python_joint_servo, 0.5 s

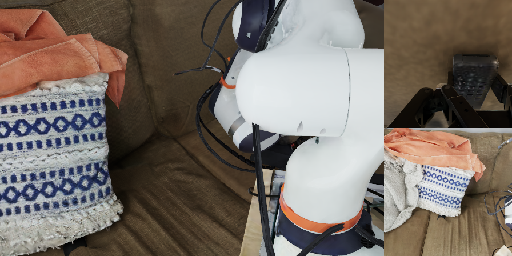R joints -78 88 9 -77 57 203 -39, 649 76 166, 48 -10 -87, 20 98 0, 50. Camera -668 27 1193, 79 19 -58, 24 -97 0
arm.servo_j([-1.360, 1.534, 0.149, -1.346, 1.001, 3.540, -0.675])
arm.gripper.move(0.050)

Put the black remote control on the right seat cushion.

arm.servo_j([-1.369, 1.549, 0.161, -1.335, 0.983, 3.561, -0.661])
arm.gripper.move(0.078)
